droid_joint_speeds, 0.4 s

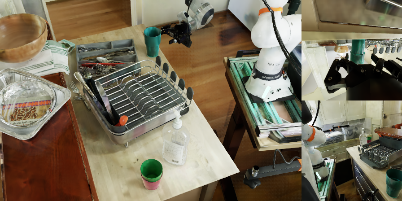R joints -80 48 13 -112 73 92 -158, 434 -336 58, 82 57 1, -57 82 -1, 84. Camera 644 981 1035, -7 -67 -74, -99 11 0

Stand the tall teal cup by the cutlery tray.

[0.00, 0.00, 0.01, 0.00, 0.00, 0.01, 0.00, 0.00]
